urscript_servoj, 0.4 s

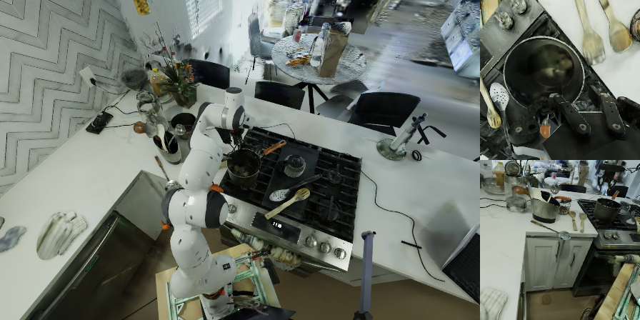R joints -2 16 -33 -84 7 95 47, 541 -313 226, -7 -1 -100, 99 13 -7, 46. Camera -124 -105 1097, 54 -18 -82, -31 -95 0
servoj([-0.0340, 0.2874, -0.5701, -1.4620, 0.1161, 1.6542, 0.8283])
rq_move(116)

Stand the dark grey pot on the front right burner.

servoj([-0.0574, 0.3927, -0.5635, -1.3421, 0.1627, 1.6185, 0.8352])
